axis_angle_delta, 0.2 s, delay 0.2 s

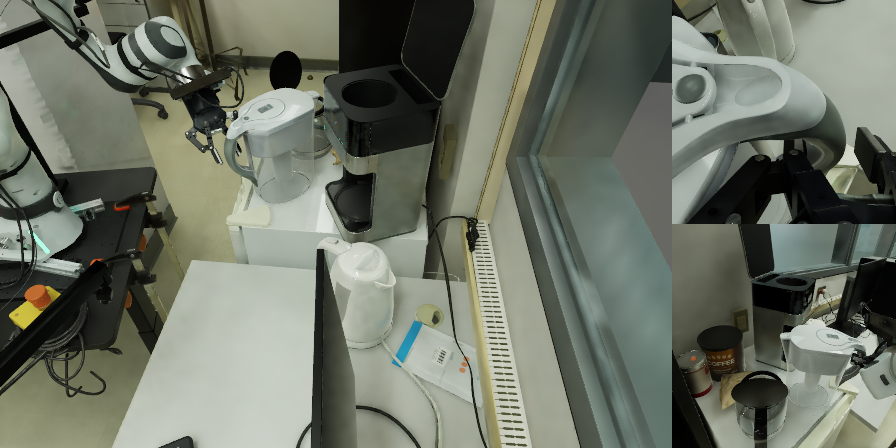R 454 62 303, 40 -63 -67, -90 -40 -15, 42. Camera 626 -846 967, 7 70 -71, 100 -10 0

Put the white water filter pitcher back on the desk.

position: 0.1 0.2 0.1; rotation: -0.80 -0.43 0.42 0.2; gripper: 4.1
